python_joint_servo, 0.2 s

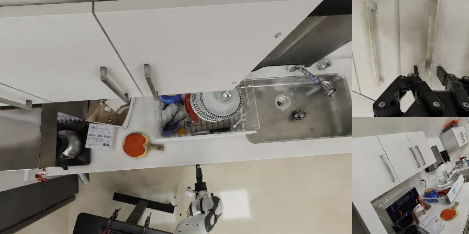R joints -40 69 -6 -90 113 119 -69, 586 -353 -116, 87 25 -42, 40 12 91, 44. Camera 670 -182 1167, 16 3 -99, 19 -98 1
arm.servo_j([-0.705, 1.205, -0.106, -1.577, 1.966, 2.076, -1.210])
arm.gripper.move(0.044)

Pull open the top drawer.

arm.servo_j([-0.704, 1.220, -0.105, -1.551, 1.979, 2.088, -1.199])
arm.gripper.move(0.003)
